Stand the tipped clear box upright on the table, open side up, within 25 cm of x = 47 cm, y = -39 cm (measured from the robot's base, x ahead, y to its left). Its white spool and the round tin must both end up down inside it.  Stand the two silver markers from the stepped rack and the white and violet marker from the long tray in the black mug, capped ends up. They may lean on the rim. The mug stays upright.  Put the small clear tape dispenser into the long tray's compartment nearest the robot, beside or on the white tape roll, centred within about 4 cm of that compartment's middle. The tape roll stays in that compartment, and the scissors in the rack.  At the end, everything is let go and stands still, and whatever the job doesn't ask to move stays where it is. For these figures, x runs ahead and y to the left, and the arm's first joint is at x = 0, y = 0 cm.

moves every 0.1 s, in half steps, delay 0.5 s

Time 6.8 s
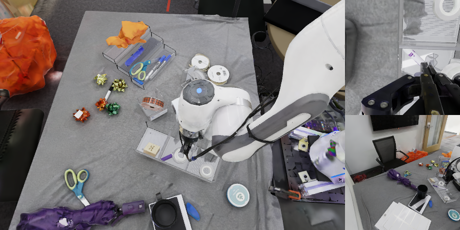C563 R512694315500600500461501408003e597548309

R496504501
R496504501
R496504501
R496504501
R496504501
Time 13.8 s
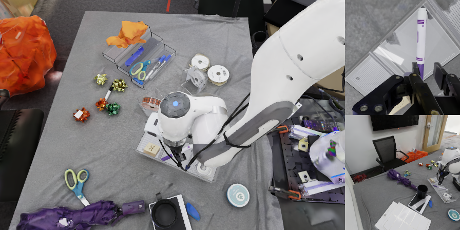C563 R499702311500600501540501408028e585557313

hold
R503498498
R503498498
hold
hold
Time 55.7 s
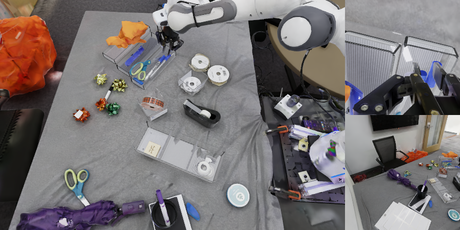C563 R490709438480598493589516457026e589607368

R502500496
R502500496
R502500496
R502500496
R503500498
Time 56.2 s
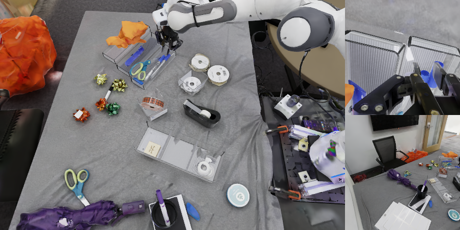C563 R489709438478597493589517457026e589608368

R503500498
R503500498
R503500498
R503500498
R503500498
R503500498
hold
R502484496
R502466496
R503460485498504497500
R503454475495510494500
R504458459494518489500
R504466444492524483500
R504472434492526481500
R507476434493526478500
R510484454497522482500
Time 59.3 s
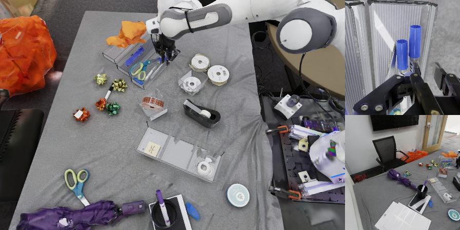C563 R489710422492599485583498444023e585604364

R516510518
R519514521
R520518522
R520522522
R512516516
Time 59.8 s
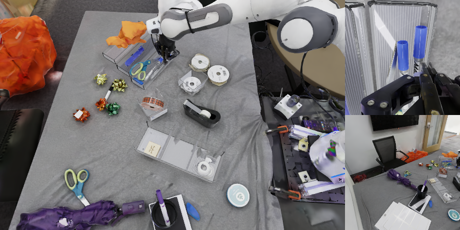C563 R489710422491599486581499442005e586603364

R504510512
R501508507500498500521
R498506507500498500521
R498506507500498500518
R495504506501498502509
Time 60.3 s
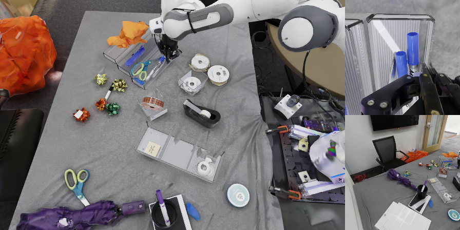C563 R492712425491599487580499440005e586603365

R496488505
R500476503
R499454506
R499434508502496503500
R491438517503490508500
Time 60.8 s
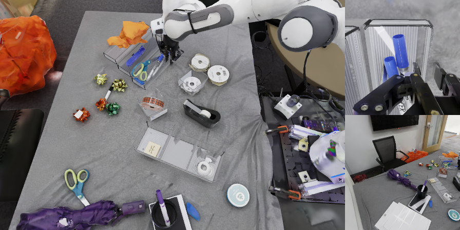C563 R494713425492599487580499440026e587603365

R483450521504484512500
R476468524507478515500
R470482526506476518500
R465490527506478518500
R470494520505486514500
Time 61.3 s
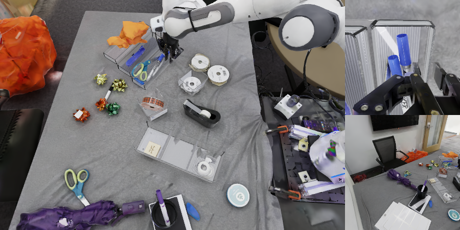C563 R492708428490599489581502441026e587602365

R471504518505488514500
R474510515504490512500
R474512515504490512500
R480514513503494510500
R485514509502496509500
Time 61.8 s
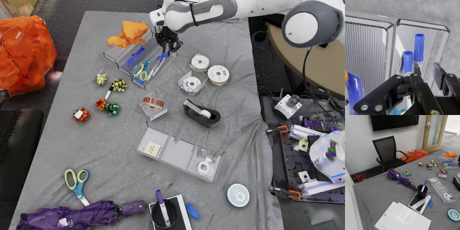C563 R490704432484598491587510452026e588602366

R488514507501496507500
R489510506
R488504504
R486500505
R486496505
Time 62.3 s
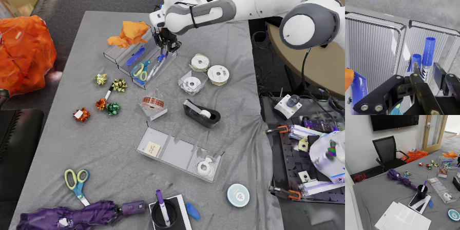C563 R488707433481598493589514456026e588604366

R486494505
R486494505
R488494507
R489496506
R494500505
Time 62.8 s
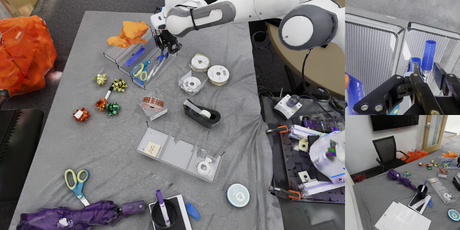C563 R488709433480598492589515457026e588605367

R497502502
hold
hold
hold
hold
hold
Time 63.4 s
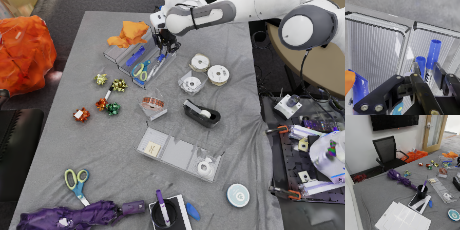C563 R486709434478597492589517458026e588606367

R505500504
R510502510
R517504515
R519504518500502497500
R520504520
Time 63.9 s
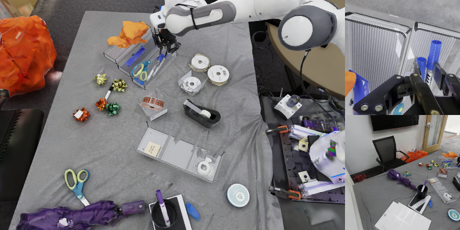C563 R486709434478597492589517458026e589607367

R520504520
R517510515
R514514512
R511520507
R510522503
R507516502
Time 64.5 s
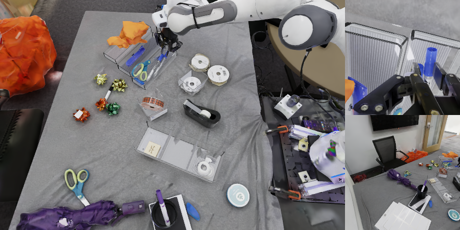C563 R489709437478597493589517457026e589607368

R507514499
R507514499
R507514499
R507514499
R507514499
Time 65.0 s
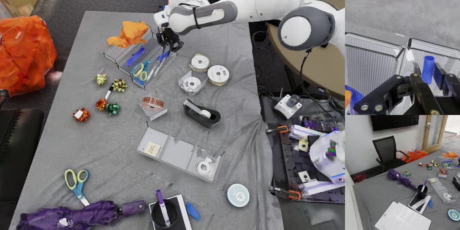C563 R490711438478597493589517457026e590609369

R507514499500500497474
R507514499500500497474
R507516499498500497477
R507512499499500498484
R512500496499500498484
R519488492499500498484
R525466493
R529442495
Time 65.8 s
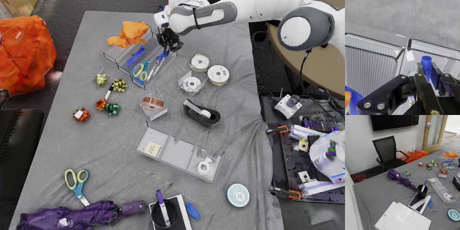C563 R490712438478597493589517457016e590609369

R538416491
R541392484500500497490
R540374477508500491490
R540366469516502488490
R536360465527506482490
R536360465536510477490
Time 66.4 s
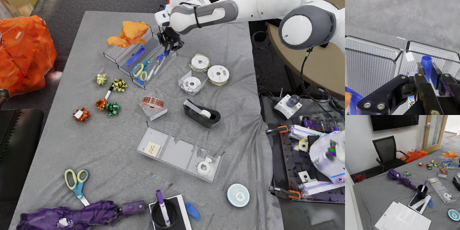C563 R491709440478597493588517457016e591605369

R538358468542512473490
R540358469545514473490
R542360475546516474490
R544364479543516477490
R548388483535516480490
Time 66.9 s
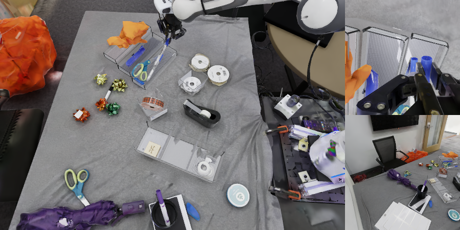C563 R492688439482598504590518459016e593589365

R547410486526514485490
R547442492517512489490
R544466494508510494490
R542480495504510495490
R539484495502510496490
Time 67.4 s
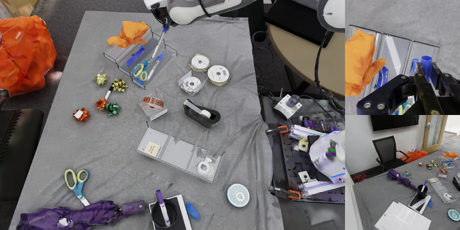C563 R491665436496595532590517461016e591574353

R535482493502508496490
R532480493502508499490
R528482491502506499490
R521486491
R513494490
